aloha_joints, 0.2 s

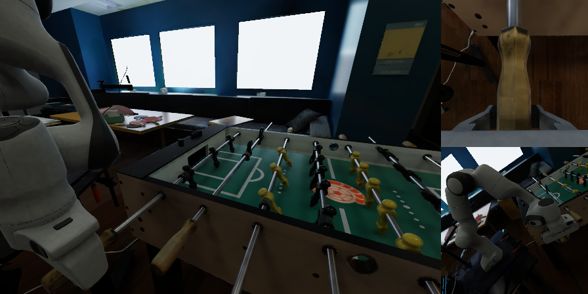R joints -27 30 -16 -130 20 157 -74, 365 -375 68, 0 0 -100, 86 -51 0, 36. Camera 621 -629 407, 11 93 -36, 99 -11 0
[-0.475, 0.516, -0.280, -2.274, 0.356, 2.747, -1.297, 0.46]

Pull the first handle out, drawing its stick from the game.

[-0.490, 0.519, -0.281, -2.267, 0.356, 2.744, -1.312, 0.00]
